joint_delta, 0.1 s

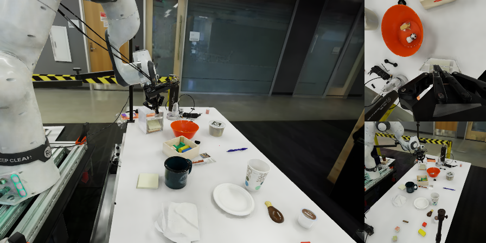R joints 28 25 21 -123 -46 159 -28, 401 474 146, 28 13 -95, -86 -41 -31, 0. Camera 355 -509 531, 18 90 -40, 98 -16 9

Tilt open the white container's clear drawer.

R503509494502491509506501
